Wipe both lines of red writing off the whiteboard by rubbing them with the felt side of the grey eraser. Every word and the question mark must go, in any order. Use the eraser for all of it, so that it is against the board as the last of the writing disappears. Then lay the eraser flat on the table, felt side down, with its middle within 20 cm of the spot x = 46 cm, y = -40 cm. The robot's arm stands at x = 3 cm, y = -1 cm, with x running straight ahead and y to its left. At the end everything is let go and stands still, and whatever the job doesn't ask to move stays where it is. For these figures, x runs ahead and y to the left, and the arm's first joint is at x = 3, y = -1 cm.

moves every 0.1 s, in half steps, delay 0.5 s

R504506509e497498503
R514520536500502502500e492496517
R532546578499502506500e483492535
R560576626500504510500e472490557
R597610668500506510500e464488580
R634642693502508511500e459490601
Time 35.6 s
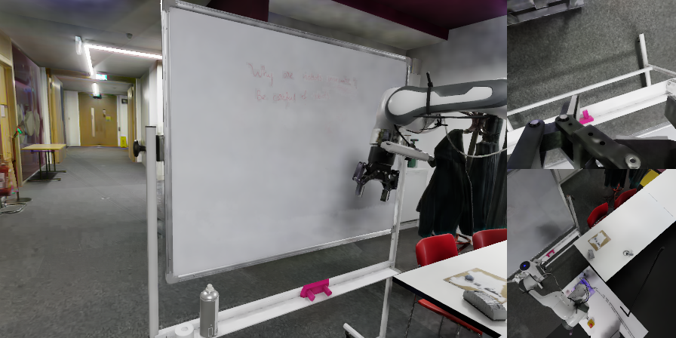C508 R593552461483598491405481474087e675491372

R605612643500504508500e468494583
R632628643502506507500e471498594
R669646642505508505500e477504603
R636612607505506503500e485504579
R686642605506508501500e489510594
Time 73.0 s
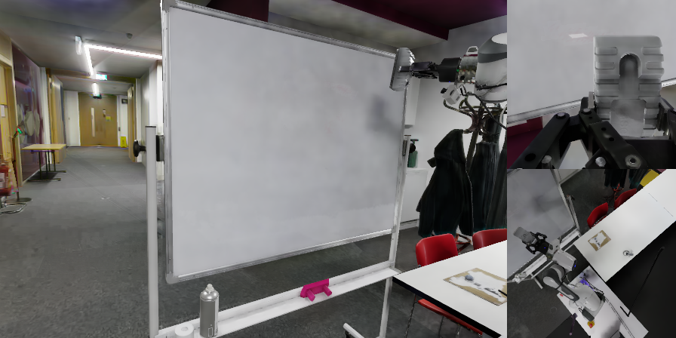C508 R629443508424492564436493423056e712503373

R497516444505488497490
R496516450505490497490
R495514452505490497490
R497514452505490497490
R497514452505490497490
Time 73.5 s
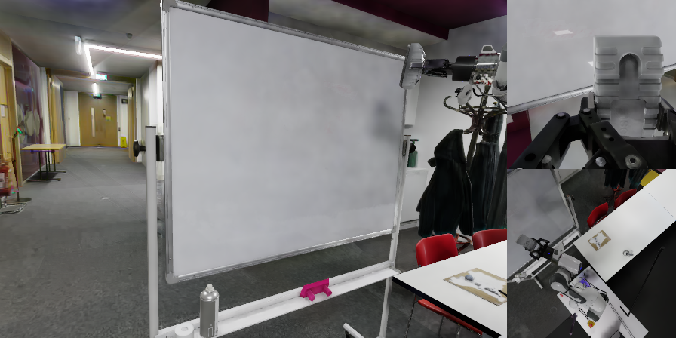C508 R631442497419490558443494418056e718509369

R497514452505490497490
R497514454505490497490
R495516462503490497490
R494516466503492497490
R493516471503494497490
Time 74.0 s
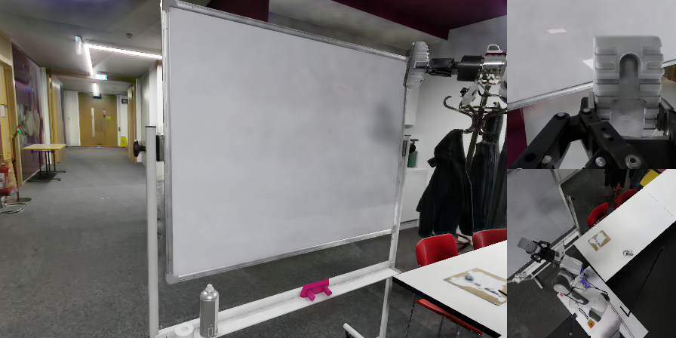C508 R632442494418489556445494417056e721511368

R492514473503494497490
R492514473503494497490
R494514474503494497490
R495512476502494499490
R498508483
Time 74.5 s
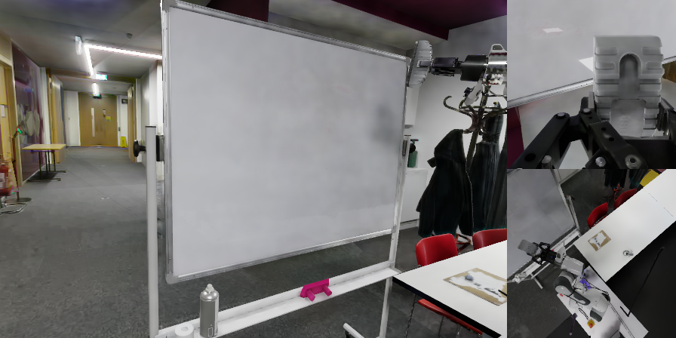C508 R632442491417488554446495416056e722513367

R500506490
hold
hold
R499498504
R499496504
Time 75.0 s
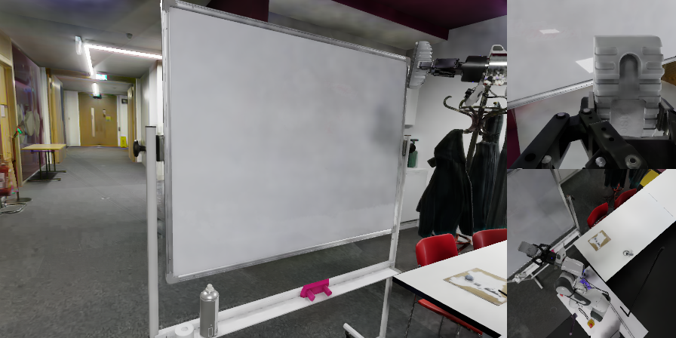C508 R631444488415489552448495415056e723514366

R499496504
R499496504
R499496504
R499496504
R499496504
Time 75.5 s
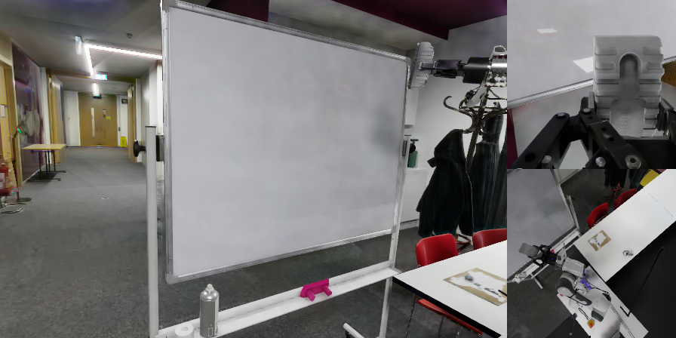C508 R631445487415489551449496414056e723514366

R499496504
R495506513499502498490e491490502
R488532534495508488490e478478499
R479576569487514478490e456460495
R477632612478524464490e427440495
R489696654466534453490e396420495
R500662628472530462490e411434495
R525700644463536456490e394428505
R561748657455540450490e377426522
R563702622460534461490e403444518
R601754634451540457490e387440540
R581676590464530471490e420460532
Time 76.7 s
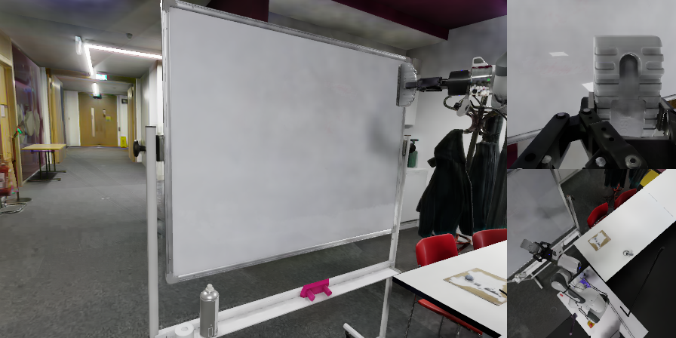C508 R626466503420510559440499420056e715508367

R629742595451538463490e405456553
R602676564463530475490e430470541
R658748561448540467490e416468568
R622680538460532478490e438478551
R679750525445540470490e429480581
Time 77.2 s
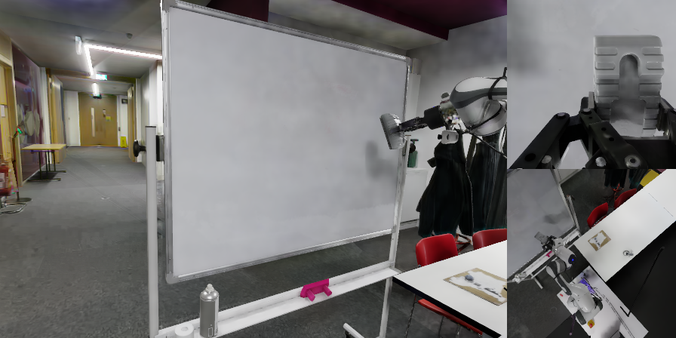C508 R636505526439544566426500432056e698497371

R635680512460532480490e450488562
R688740488446540475490e443492589
R638670484461530482490e461496567
R685722450447538479490e459502591
R636656457462530487490e474504566
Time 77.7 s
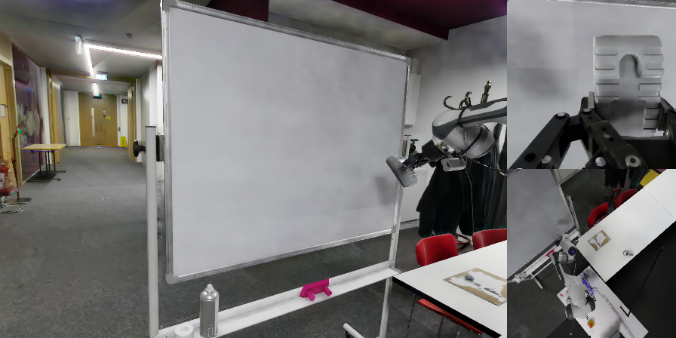C508 R658544537462571559416500446056e685491382

R676696419450538484490e477510587
R695716385442542484490e484518601
R652668401454534487490e491516580
R650668384453534489490e498522586
R628648379455532491490e503526579
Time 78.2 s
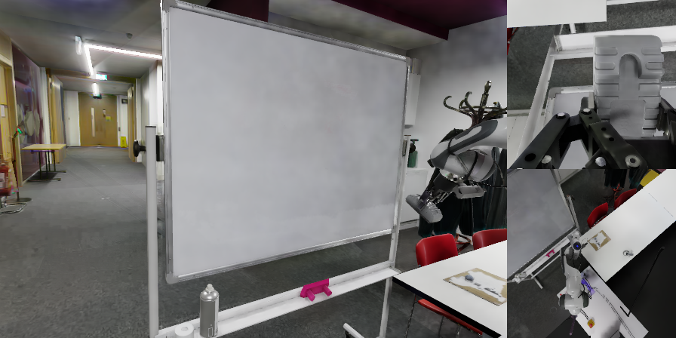C508 R687582533483590541408500461056e677491396

R617630376459532492490e508524570
R593598399468526494490e510520552
R557554436483520496490e507512529
R525522467492514498490
R508502483496512499490
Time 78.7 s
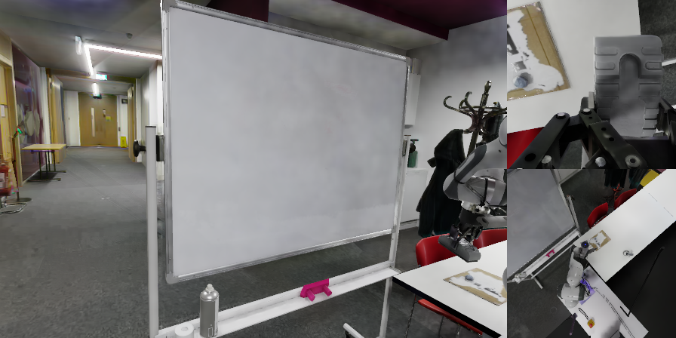C508 R715615514496599513403500477056e674493411

R504494491498510500490
R504494491500510500490
R504494491500510500490
R504494491500508500490
R502494492
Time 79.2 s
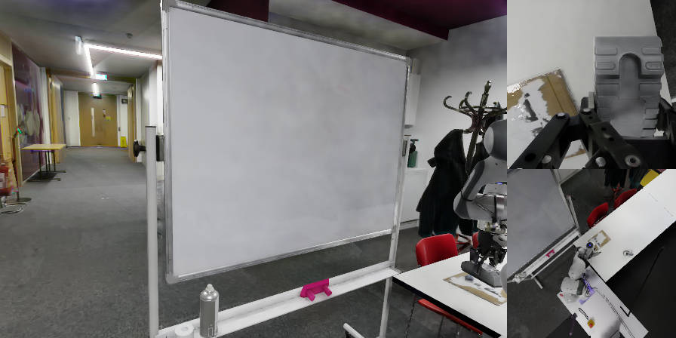C508 R726628503500600500401500485056e675497420

R498494493
R495494495
R495496497
R495498495
R497502495
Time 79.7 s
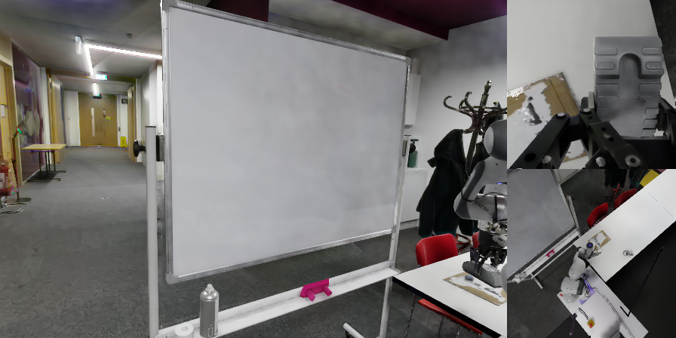C508 R727628502501600500401501489056e675497420

R499502496
hold
hold
hold
hold
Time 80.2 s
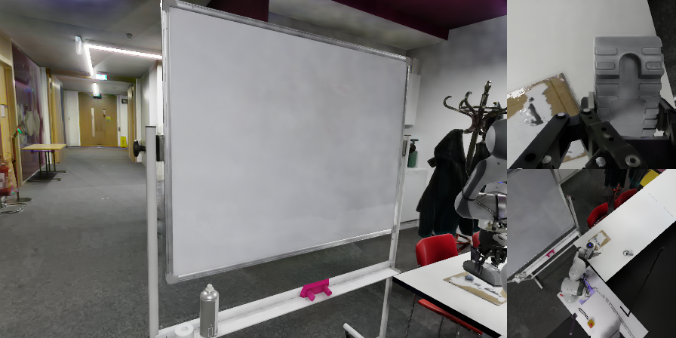C508 R727627502500600500401500489056e675496419

R501524502
R501546502
R501574502
R502600507
R506600510
R510606511
R511600513
R511592513
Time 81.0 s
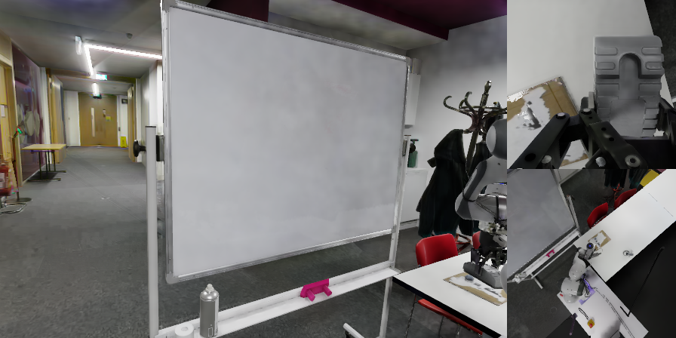C508 R726630501500600500401500490056e675497420

R513574515
R513562515
R512554517
R512548519
R512546517
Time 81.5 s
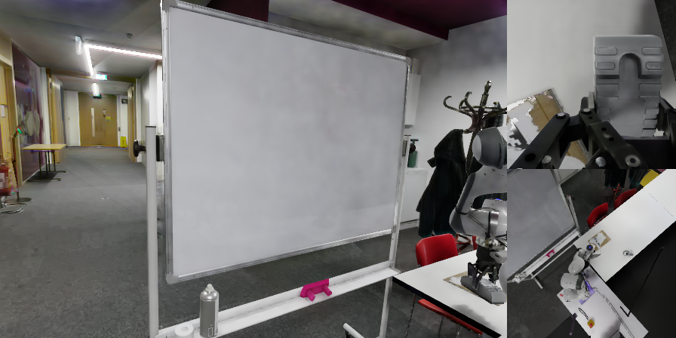C508 R725645500500600499400500490056e674502430

R512540517
R510540517
R510538517
R509540514
R511538515
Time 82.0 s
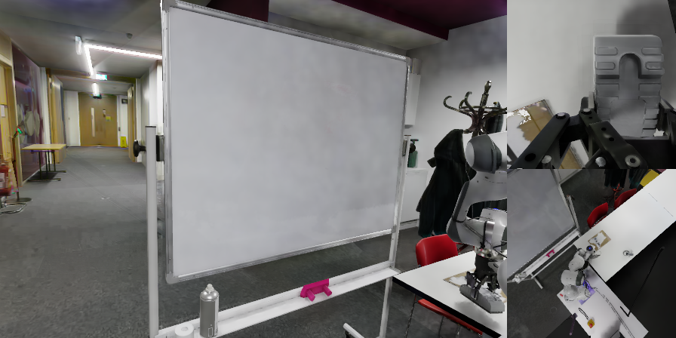C508 R725653500500600499401500490056e674506435

R511534515
R511528515
R509524514
R509522514
R509520514
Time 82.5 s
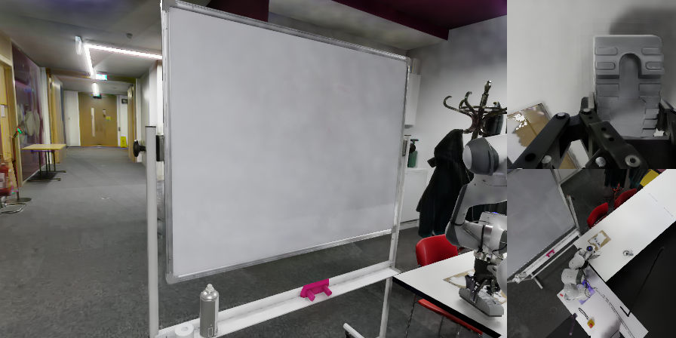C508 R725656500500600499401500490056e675508438

R508518510
R506514508
R503510503
R500508500
R499508498
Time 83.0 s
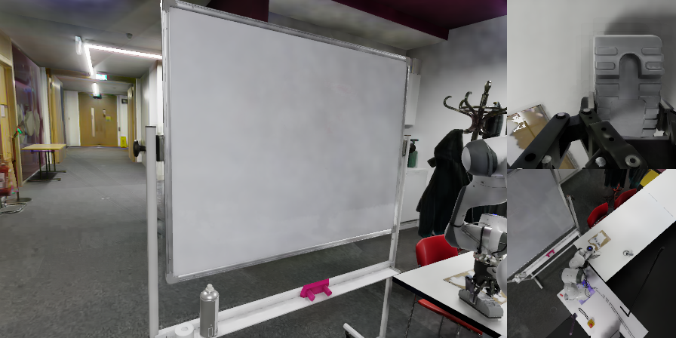C508 R726658501500600500401500489056e675509439

R499508496
R499508496
R499508496
R499508496
R499508496
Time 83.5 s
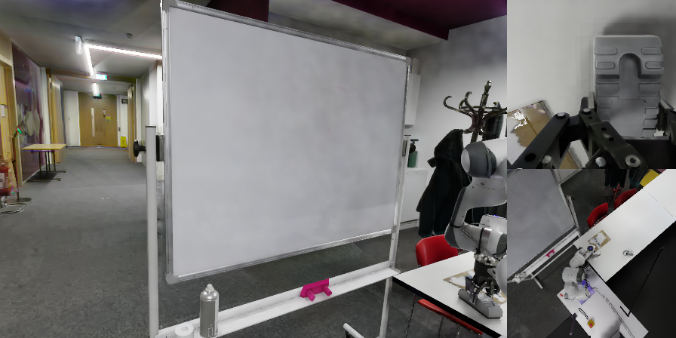C508 R727658502500600501401500489056e676510441

R499508496
R499508496
R499508496498500500532
R499508496498500500532
R499508496498500500532
R499504498498500500525
R500496502500500500516
R499490504502500500507
R500488502
R498490500
R497490497
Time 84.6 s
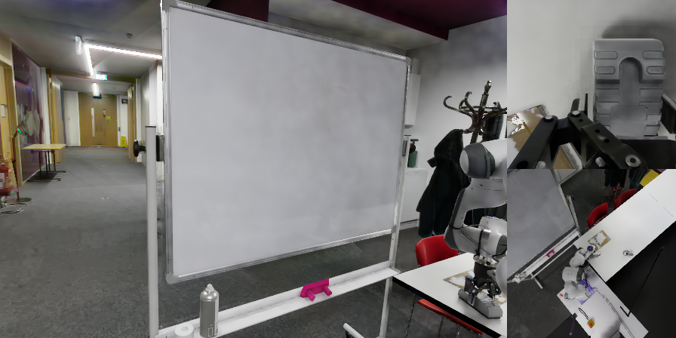C508 R727661501500600499401500488080e676511442

R497490497
R497492495
R497494495
R498496493
R496474491
R496450493
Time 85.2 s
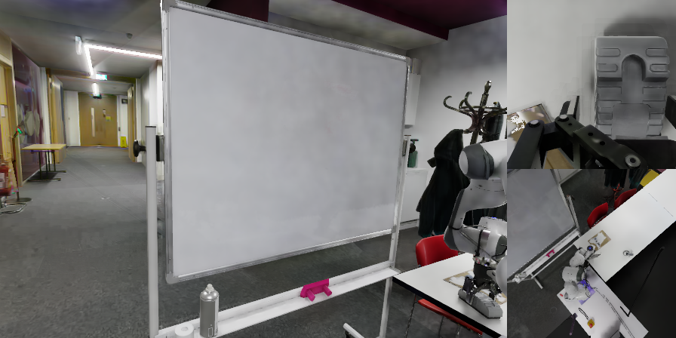C508 R727660502501600500401501488088e676511442

R498424493
R496404493
R492384492
R488372491
R486384488
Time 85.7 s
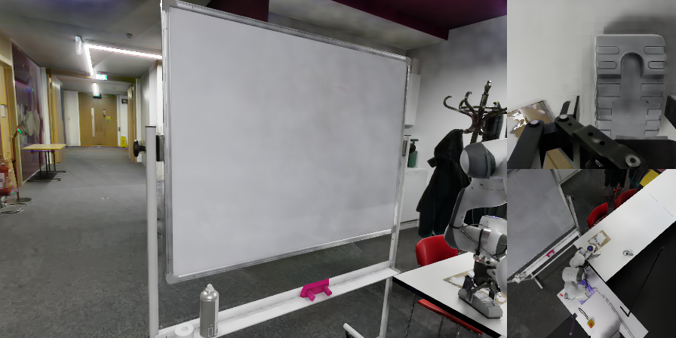C508 R727658503500600501401501489088e676509439

R486400488496504501500
R489438487496504501500
R493470488494504499500
R495492488495504497500
R496502491493504496500
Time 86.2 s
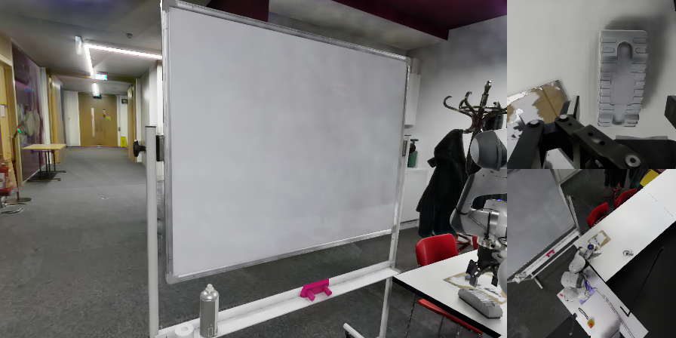C508 R728638503500600502401500487088e675502429

R498504493493504496500
R499502496495502497500
R500502498495502497500
hold
hold
